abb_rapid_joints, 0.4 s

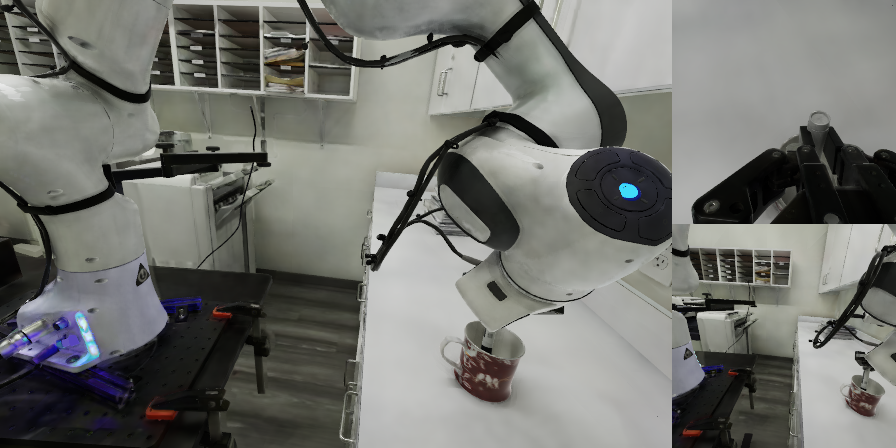R joints -4 29 -9 -112 67 125 49, 636 10 151, 26 67 -70, 93 -36 0, 16. Camera 359 -413 424, 0 94 -34, 100 2 6
MoveAbsJ [-3.8,29.1,-9.0,-112.4,67.2,125.4,49.3], vmax, fine, tool0;
g_MoveTo 15.8;

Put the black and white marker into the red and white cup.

MoveAbsJ [-4.8,31.9,-8.5,-111.1,68.8,125.0,46.8], vmax, fine, tool0;
g_MoveTo 0.0;
